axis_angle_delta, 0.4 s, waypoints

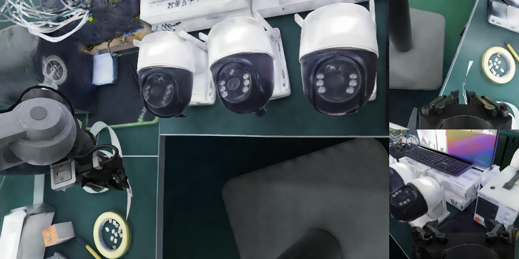R 292 -448 190, 74 31 -60, 38 -92 -1, 89. L 299 212 100, -31 30 -90, -2 95 33, 16. Camera 209 -290 693, 22 44 -87, -27 -83 -49

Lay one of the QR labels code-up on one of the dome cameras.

left position: 0.3 0.1 -0.9; rotation: -0.50 -0.81 0.30 0.4; gripper: 1.5
